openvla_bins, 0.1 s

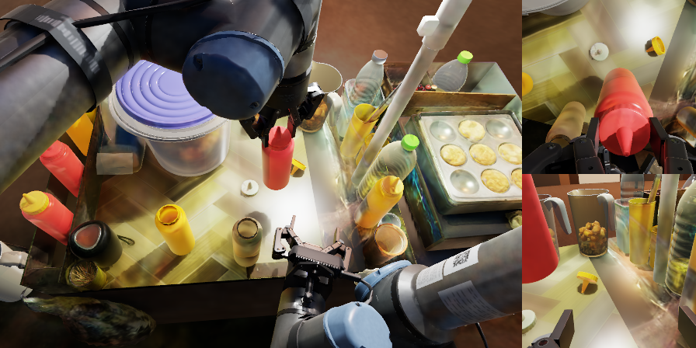R 114 104 687, 24 -63 74, 96 26 -9, 88. L 29 -68 572, 1 46 89, 92 -34 17, 45. Camera 766, 5 -50 -86

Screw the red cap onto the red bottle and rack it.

128 128 128 128 128 128 255 109 126 119 128 131 133 17
